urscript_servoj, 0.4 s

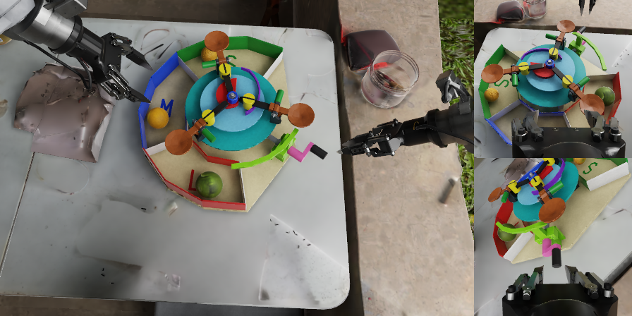R joints -110 -32 49 85 93 -20 -62, 461 -242 120, 3 75 -66, 72 -48 -51, 33. L joints 111 44 -77 -82 -68 19 67, 528 158 235, 4 -54 -84, -100 -9 1, 72. Camera 122 -27 896, 37 1 -93, 4 -100 0
servoj([-1.9243, -0.5532, 0.8600, 1.4874, 1.6156, -0.3549, -1.0775]) # right
rq_move(159) # right
servoj([1.9343, 0.7718, -1.3434, -1.4258, -1.1785, 0.3362, 1.1704]) # left
rq_move(45) # left

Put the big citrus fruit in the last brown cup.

servoj([-1.9098, -0.5481, 0.8511, 1.4757, 1.6086, -0.3608, -1.0895]) # right
rq_move(158) # right
rq_move(43) # left
